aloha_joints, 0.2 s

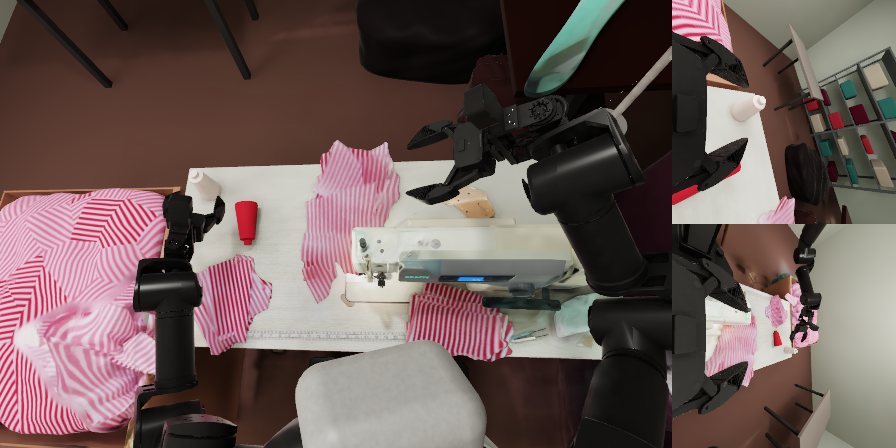R joints -55 -33 28 -105 -15 57 80, 499 -43 396, 4 82 -57, 100 -5 0, 92. L joints -3 32 12 -98 8 38 -12, 579 497 149, 88 12 -47, -3 -95 -31, 92. Camera 150 -9 1072, 34 13 -93, 3 -99 -13
[-0.046, 0.550, 0.215, -1.713, 0.134, 0.658, -0.217, 1.00, -0.967, -0.573, 0.492, -1.836, -0.255, 0.992, 1.399, 0.99]

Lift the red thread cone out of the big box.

[0.029, 0.685, 0.163, -1.729, 0.075, 0.555, -0.317, 0.99, -0.967, -0.573, 0.492, -1.836, -0.255, 0.992, 1.399, 0.99]
